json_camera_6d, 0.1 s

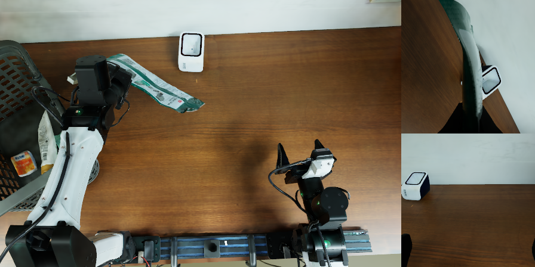R 260 34 754, -12 -88 45, 99 -12 4, 97. L -208 -155 762, 5 -53 84, 42 -75 -50, 11. Camera 906, -2 -35 -94
{"right": {"position": [0.260, 0.034, 0.754], "rotation": [-0.014, -0.454, -0.891, 0.992, -0.117, 0.044], "gripper": 0.097}, "left": {"position": [-0.208, -0.155, 0.762], "rotation": [-0.904, -0.383, -0.188, 0.424, -0.754, -0.502], "gripper": 0.011}}

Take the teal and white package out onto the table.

{"right": {"position": [0.260, 0.034, 0.754], "rotation": [-0.014, -0.453, -0.891, 0.992, -0.116, 0.044], "gripper": 0.097}, "left": {"position": [-0.186, -0.126, 0.841], "rotation": [-0.959, -0.246, -0.139, 0.281, -0.801, -0.529], "gripper": 0.000}}
